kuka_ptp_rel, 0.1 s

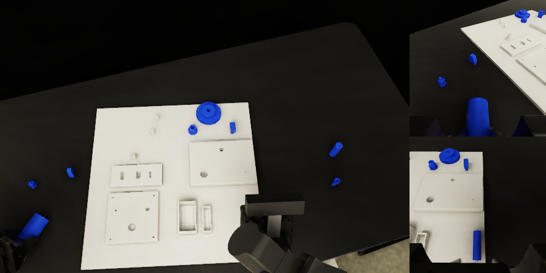R joints 37 69 32 -17 37 39, 258 -152 54, 74 -18 -64, -24 -97 -1, 45. L joints 29 107 56 -11 58 57, 383 318 23, 62 -62 -47, -70 -71 1, 30. Camera 146 -5 777, 42 -12 -90, -29 -96 0

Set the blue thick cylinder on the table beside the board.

R: PTP_REL {A1 -0.60, A2 1.21, A3 -0.63, A4 2.30, A5 -0.42, A6 -0.65}
R: GRIP(44.4)
L: PTP_REL {A1 0.00, A2 0.17, A3 -0.34, A4 0.68, A5 0.03, A6 0.10}
L: GRIP(18.5)
